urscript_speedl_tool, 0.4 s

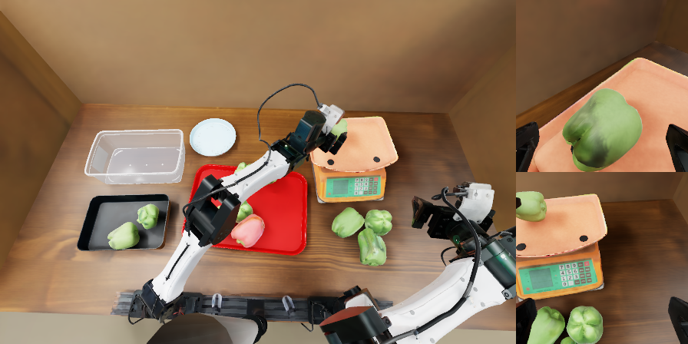R 425 563 221, 9 54 84, 99 0 -11, 95. L 233 639 513, 66 33 67, 71 0 -70, 94. Camera 845, 0 88 48, 100 0 0

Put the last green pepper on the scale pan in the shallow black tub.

speedl(in_tool([0.000, 0.000, 0.000, 0.00, 0.00, 0.00]), a=5) # right
rq_move(0) # right
speedl(in_tool([-0.031, 0.001, 0.072, -0.01, 0.09, 0.00]), a=5) # left
rq_move(1) # left
